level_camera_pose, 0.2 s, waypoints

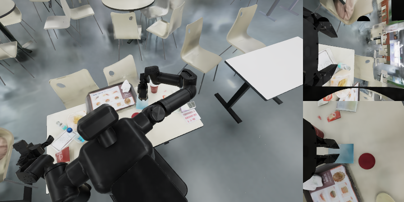R -69 998 667, -1 100 3, -100 -1 1, 23. L -753 947 300, -38 59 71, 89 2 46, 108. Camera 1055, 0 84 54, 100 0 0
R483750417499600503400499501023 L312737325462559571589502546108

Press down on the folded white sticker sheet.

R483751417500600502400499500022
